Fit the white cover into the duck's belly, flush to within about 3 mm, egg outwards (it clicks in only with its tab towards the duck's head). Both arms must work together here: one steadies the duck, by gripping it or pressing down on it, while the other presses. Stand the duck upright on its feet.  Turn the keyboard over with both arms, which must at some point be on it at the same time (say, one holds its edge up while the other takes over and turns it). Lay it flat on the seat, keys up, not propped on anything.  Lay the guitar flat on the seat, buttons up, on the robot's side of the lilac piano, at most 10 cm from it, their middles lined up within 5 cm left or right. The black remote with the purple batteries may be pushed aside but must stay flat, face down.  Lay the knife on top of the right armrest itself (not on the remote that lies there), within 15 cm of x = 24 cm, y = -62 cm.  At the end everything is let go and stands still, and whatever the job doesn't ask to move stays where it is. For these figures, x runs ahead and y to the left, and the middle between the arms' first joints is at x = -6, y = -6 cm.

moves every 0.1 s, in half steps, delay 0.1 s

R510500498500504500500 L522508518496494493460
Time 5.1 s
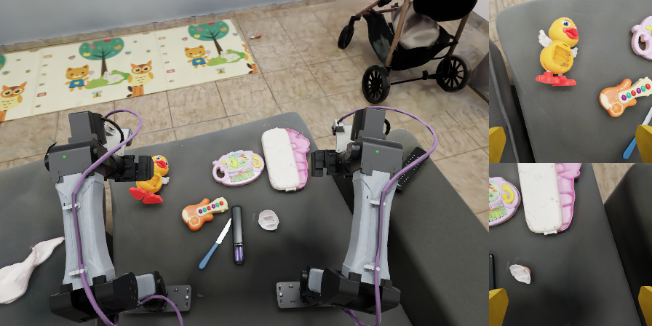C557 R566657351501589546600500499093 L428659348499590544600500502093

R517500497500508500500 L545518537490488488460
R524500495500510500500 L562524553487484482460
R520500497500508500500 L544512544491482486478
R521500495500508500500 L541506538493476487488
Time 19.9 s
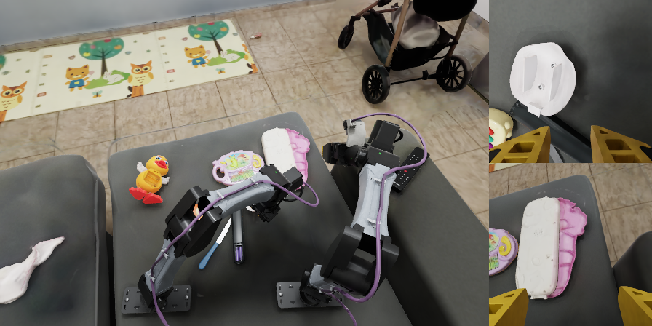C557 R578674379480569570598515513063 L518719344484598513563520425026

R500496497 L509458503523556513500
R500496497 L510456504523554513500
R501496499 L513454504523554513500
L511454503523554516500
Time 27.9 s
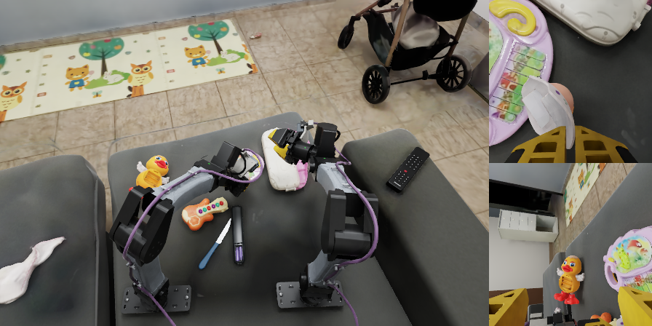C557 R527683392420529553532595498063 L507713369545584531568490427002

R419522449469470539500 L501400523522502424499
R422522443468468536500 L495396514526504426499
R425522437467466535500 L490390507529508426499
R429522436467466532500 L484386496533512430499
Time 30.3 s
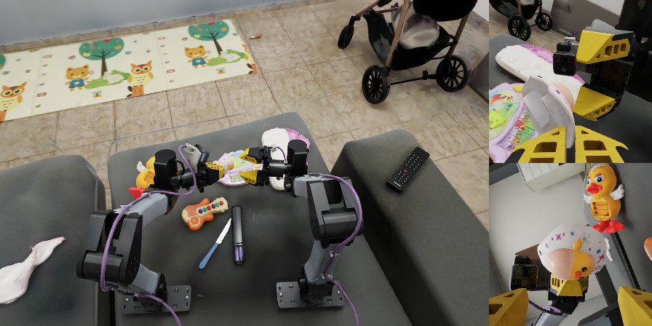C557 R502690372401508512503592461063 L491688369588523541547463420002

L501504499
L500506500
L500504500
hold
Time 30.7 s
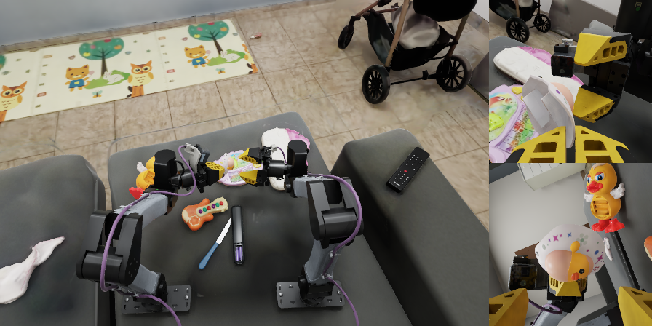C557 R502690371401508511503592462063 L491688369589522540546463419002

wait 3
R487496505499498499500
R473492508499496499500
R475492509
R476492516500498500500
R479490522500500500500
R479488525
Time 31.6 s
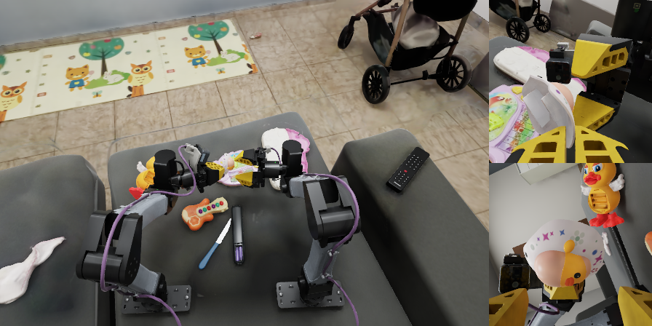C557 R497690370401508507505592460062 L491688369589522540546463419002

R484484523
R487480523506502500500
R487482526508504500500
R484484526508502500500
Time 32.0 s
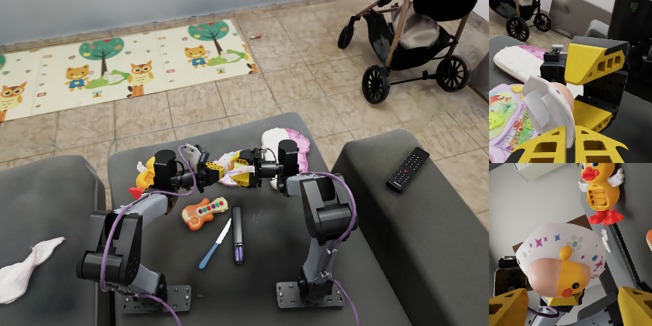C557 R495691370400508504506591459062 L491689369589523540546463419002

R479486525506502500500
R484486526506504500500
R491484524506506500500
R495484526507506501500
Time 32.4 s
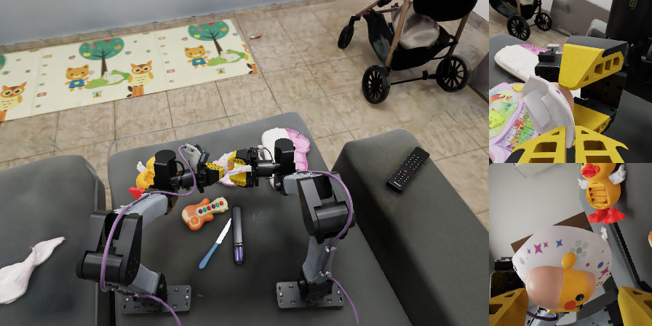C557 R492691370400508502507591459062 L491689369588523541547462420002

R498484526508508500500
R498484526508508500500
R498484526508508500500
R499486521506506500500
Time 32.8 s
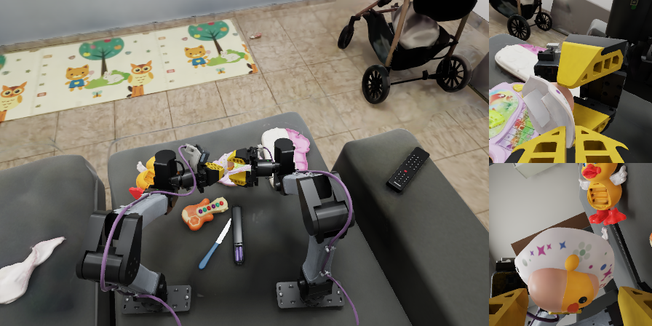C557 R492690371400508503506591460062 L491689369588523541547462420002

R499492516
R499496507
hold
hold
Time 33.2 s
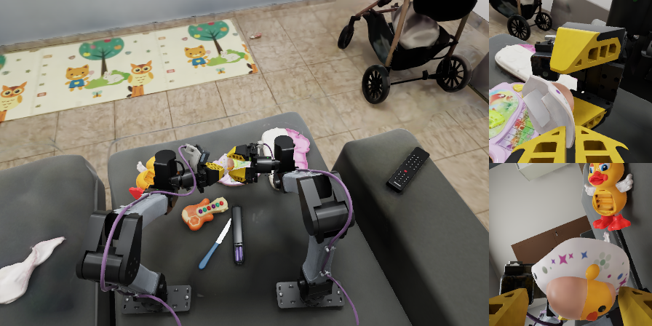C557 R492689373400508505505592462062 L491689369588523541547463420002

hold
R502504504
R502510507
R503512508
R504508507500500500495
R504502504503500500495
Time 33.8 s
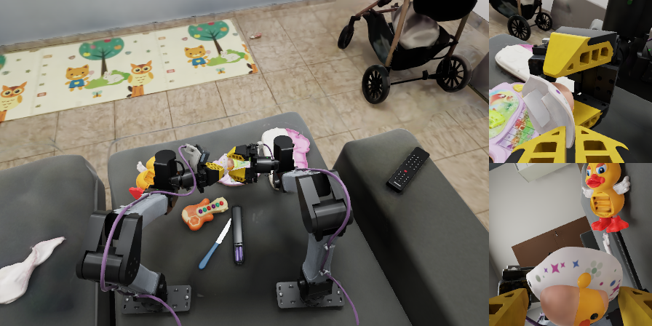C557 R492691374400508505506592460061 L491689369588523541547463420002

R504496504504500501492
R504498501503500500492
R504498501503500500492
R503498500503500500492
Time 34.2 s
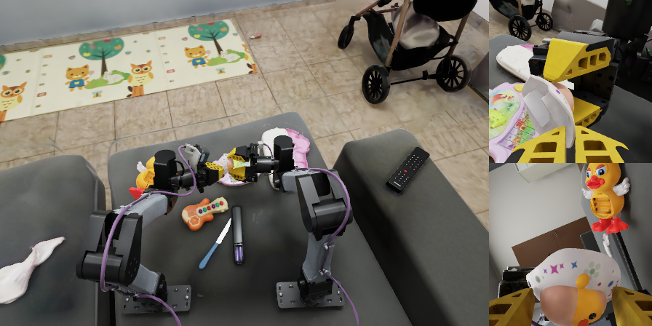C557 R492691374400508505505592461053 L490689369588523541547463420002

R503498500503500500495
R503500500501500501492
R501500499501498501492
R501500499501498501495
